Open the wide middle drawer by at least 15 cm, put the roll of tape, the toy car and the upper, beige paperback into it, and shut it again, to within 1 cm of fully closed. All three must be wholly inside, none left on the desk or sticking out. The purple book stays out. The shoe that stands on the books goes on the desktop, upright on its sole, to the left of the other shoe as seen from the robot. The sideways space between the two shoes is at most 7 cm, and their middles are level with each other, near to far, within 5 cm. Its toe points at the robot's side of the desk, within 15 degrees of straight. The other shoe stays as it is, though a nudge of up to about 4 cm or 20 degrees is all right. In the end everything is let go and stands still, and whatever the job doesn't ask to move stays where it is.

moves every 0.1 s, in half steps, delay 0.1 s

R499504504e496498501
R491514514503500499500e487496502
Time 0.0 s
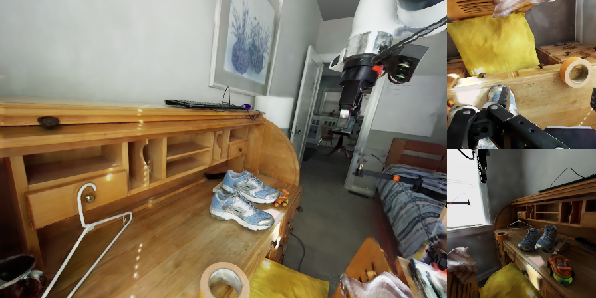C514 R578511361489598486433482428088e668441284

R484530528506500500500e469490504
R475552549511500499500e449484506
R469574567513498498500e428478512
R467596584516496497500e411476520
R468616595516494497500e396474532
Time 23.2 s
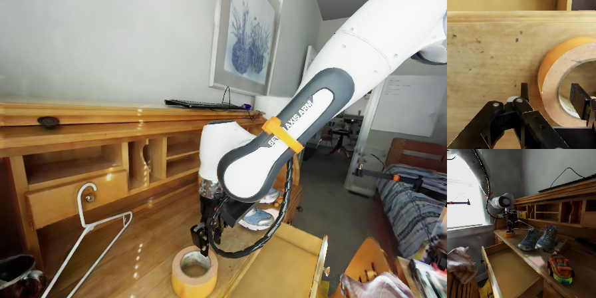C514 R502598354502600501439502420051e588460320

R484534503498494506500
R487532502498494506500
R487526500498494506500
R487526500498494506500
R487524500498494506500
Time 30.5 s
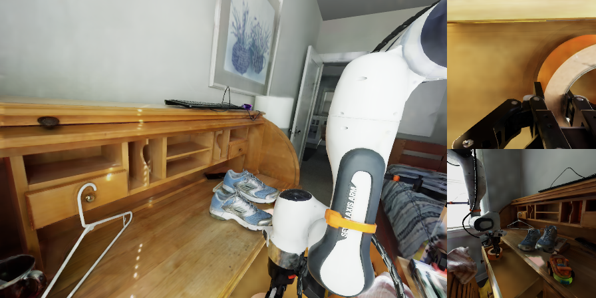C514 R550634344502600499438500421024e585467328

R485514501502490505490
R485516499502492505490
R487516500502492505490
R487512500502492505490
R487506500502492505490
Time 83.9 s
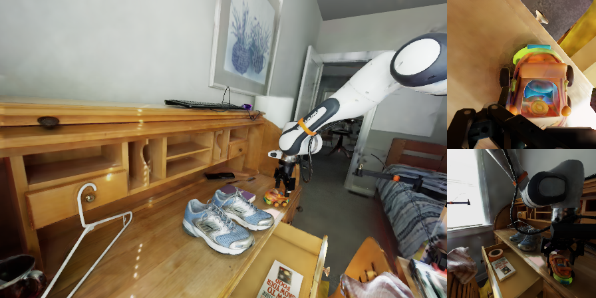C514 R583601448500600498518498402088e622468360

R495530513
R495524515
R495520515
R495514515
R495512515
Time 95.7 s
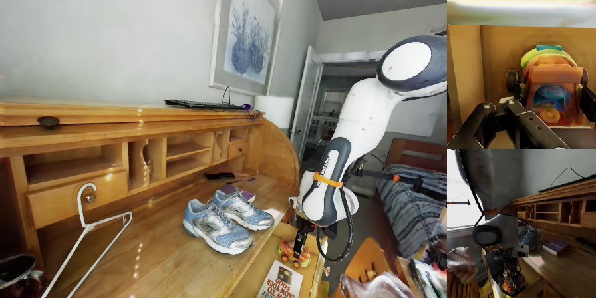C514 R590636397500600500442500419064e609471357

R503500497
R501500496
R499498496
R499498496
R501498496
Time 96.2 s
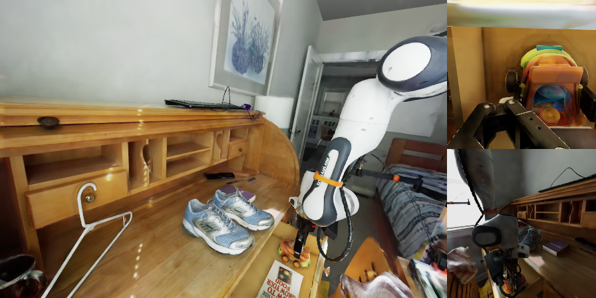C514 R590636397500600500442500419064e610471358

hold
R501498496500500500520
R501498496500500500520
R501498496498500499520
R501498498500500500512
hold
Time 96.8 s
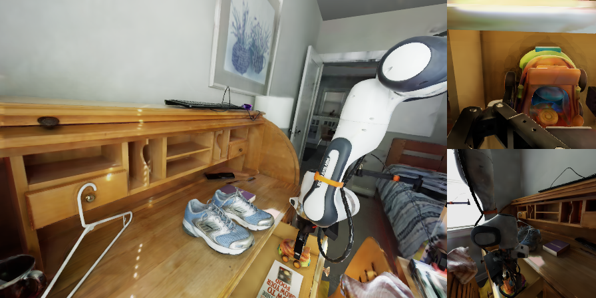C514 R590636397500600500442500419083e610470357

hold
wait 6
R500454500
R500412500
R504374493
R510348482
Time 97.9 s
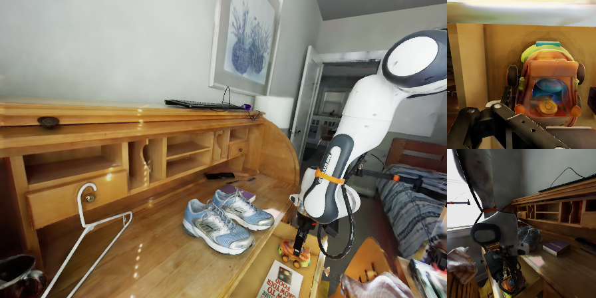C514 R589631398499600501442500419084e612467354

R520340465
R529340451
R528386455
R521430463
R513468475
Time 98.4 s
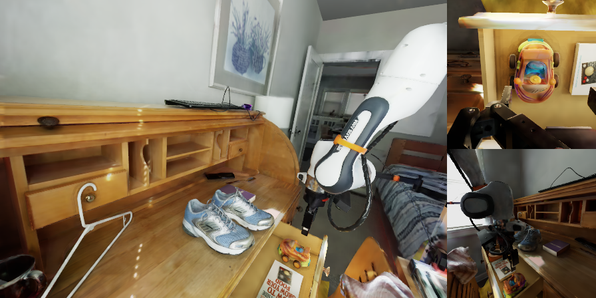C514 R591607394498600501441500419084e621449338

R507494485
R504502493
R503504499
hold
hold
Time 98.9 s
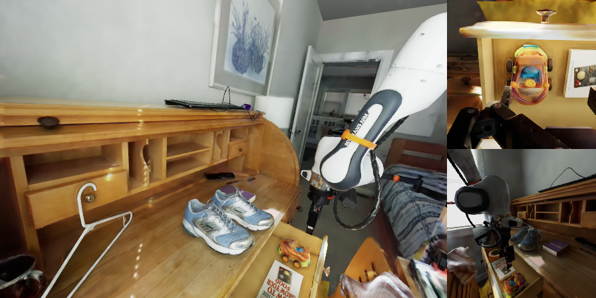C514 R593604392499600501442500419084e623446333

R499500504
R498500506
R498500506
R498502506
hold
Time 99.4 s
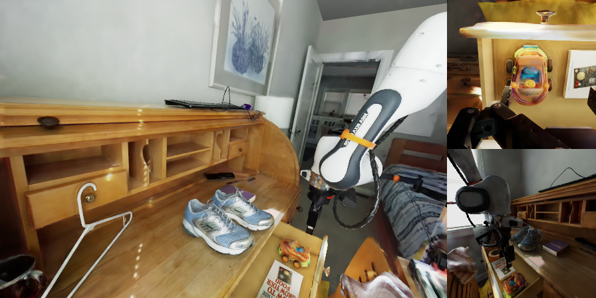C514 R593604392500600500442500419084e622446333

hold
hold
R502504501
R523514482497500497460
R546524465496502494460
R564532448494502492460
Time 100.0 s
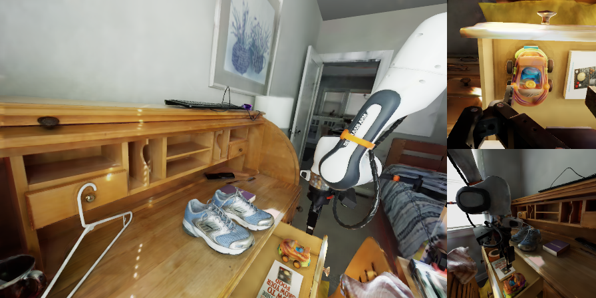C514 R594605391500600499442500418075e622446334

R553524455496502494460
R555524451498502495460
R555524449499502496460
R566528444500500494470
R552522454501502496480
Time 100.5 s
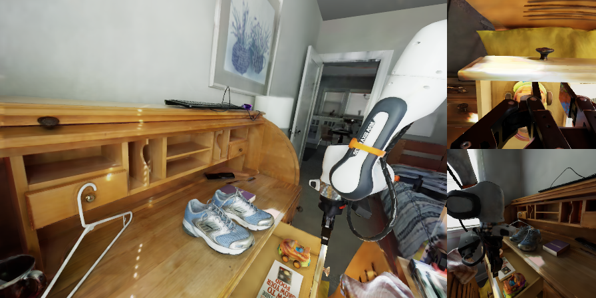C514 R605610383506600494442499418024e623447335

R547532455501502496490
R543542455499502496500
R548554453
R536574464
R521590475
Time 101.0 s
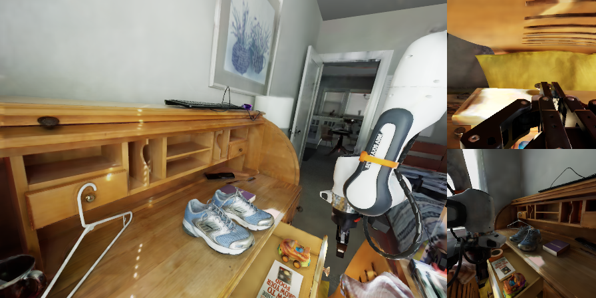C514 R614617375510599492442499418009e621450339

R511594487
R504588495
R495578502
R487560508
R478546514
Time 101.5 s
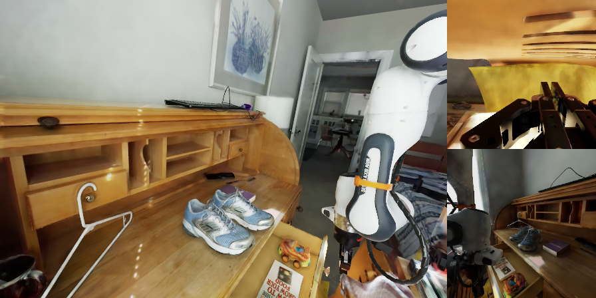C514 R618631372512599492443500418009e614461351

R473528516503504503500
R471516518502506505500
R466506518502506505500
R464502517502506505500
R457500521504506508500
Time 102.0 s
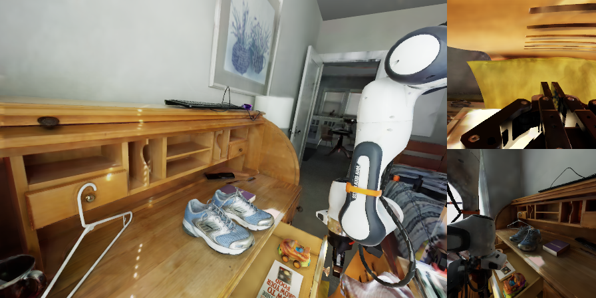C514 R614636376511599493444501417009e612466354

R452500524505506510500
R435500535507506515500
R418500548511506518500
R403500560514506522500
R397500566516506522500
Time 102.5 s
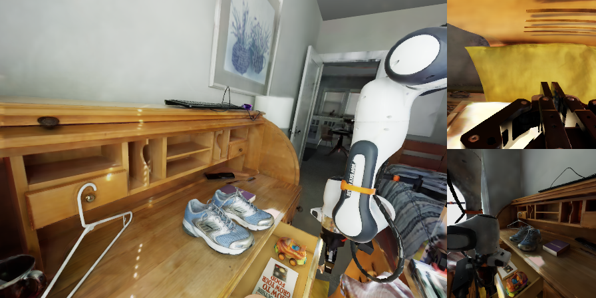C514 R608636380507600495444500417009e612467355

R395500568517506525500
R395498568517506525500
R397498566517506525500
R399498567517506525500
R400498565515508524500
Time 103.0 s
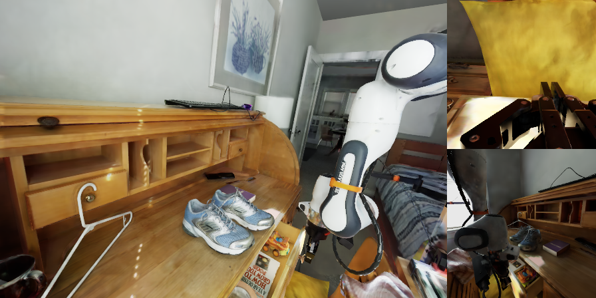C514 R594636390497600502444500417009e613469358

R405498563516508522500
R419496553513508519500
R427496547511508517500
R436496539509508516500
R444496534507506515500
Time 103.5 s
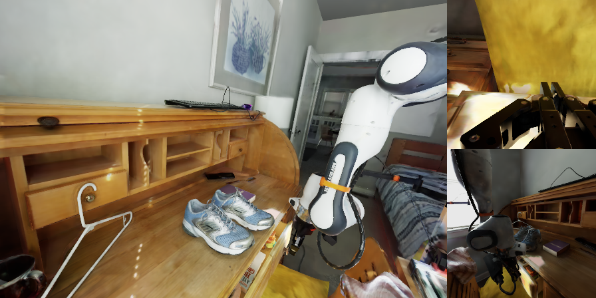C514 R583636398490599508444501417009e613473361

R449494531506506513500
R454494529507506511500
R457492528507506511500
R459492526505506510500
R459492526505508510500
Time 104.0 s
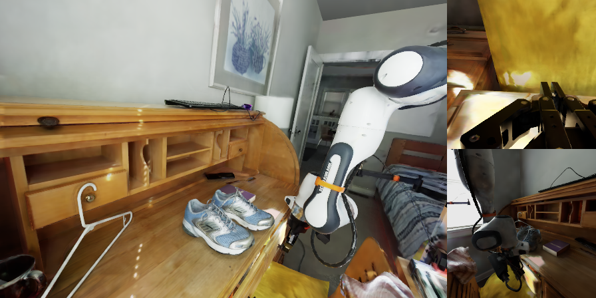C514 R578637401487599509444500417009e612475362

R459492526505508510500
R463492523506508508500
R468492519504508508500
R473492516504508508500
R477492513504506508500
